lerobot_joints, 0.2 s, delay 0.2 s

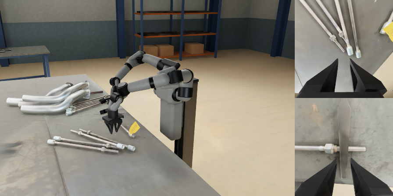R joints -106 67 -115 -102 122 45 18, 354 -299 28, 15 2 -99, 6 -100 -1, 35. L joints -103 38 -91 -80 32 40 -70, 522 188 130, 0 -1 -100, -98 -21 0, 31. Torso joints 598. Base. Camera 948 1416 795, -43 -83 -34, -89 46 0
{"right_j1.pos": -105.7, "right_j2.pos": 67.0, "right_j3.pos": -114.7, "right_j4.pos": -102.1, "right_j5.pos": 121.6, "right_j6.pos": 45.1, "right_j7.pos": 17.6, "right_grip.pos": 39, "left_j1.pos": -102.9, "left_j2.pos": 38.3, "left_j3.pos": -90.7, "left_j4.pos": -80.3, "left_j5.pos": 31.8, "left_j6.pos": 39.7, "left_j7.pos": -70.5, "left_grip.pos": 34, "t1.pos": 598.4, "forward.pos": 0.0, "left.pos": 0.0, "turn_left.pos": 0.0}

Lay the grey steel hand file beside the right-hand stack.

{"right_j1.pos": -112.0, "right_j2.pos": 68.4, "right_j3.pos": -115.5, "right_j4.pos": -102.2, "right_j5.pos": 124.4, "right_j6.pos": 50.5, "right_j7.pos": 17.7, "right_grip.pos": 40, "left_j1.pos": -102.9, "left_j2.pos": 38.3, "left_j3.pos": -90.7, "left_j4.pos": -80.3, "left_j5.pos": 31.8, "left_j6.pos": 39.7, "left_j7.pos": -70.5, "left_grip.pos": 35, "t1.pos": 598.4, "forward.pos": 0.0, "left.pos": 0.0, "turn_left.pos": 0.0}
